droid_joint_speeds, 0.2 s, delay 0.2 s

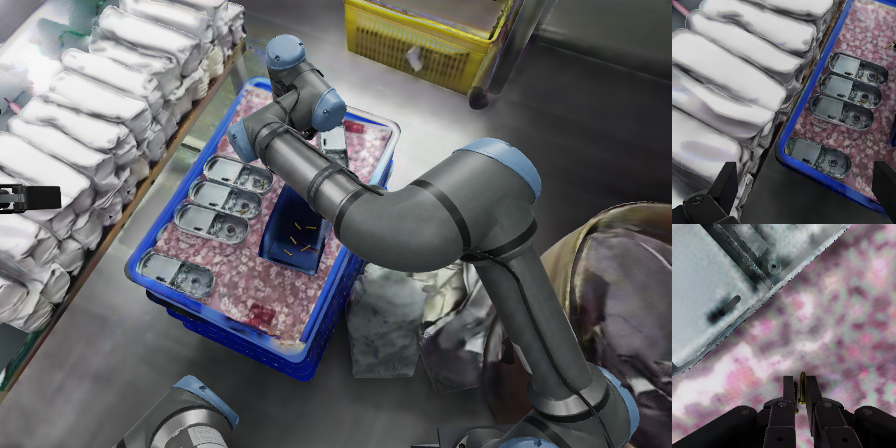R joints -56 -144 -59 -66 90 162, 742 39 11, 0 1 -100, -78 62 0, 10. L joints -45 -54 -110 -85 70 41, 374 367 438, 48 1 -87, 0 -100 -1, 88. Camera 66 -24 979, 42 -3 -91, -5 -100 1

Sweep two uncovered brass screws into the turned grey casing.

[0.00, 0.12, 0.09, -0.24, -0.01, -0.04, 0.99, 0.00, 0.00, 0.00, 0.00, 0.00, 0.00, 0.00]
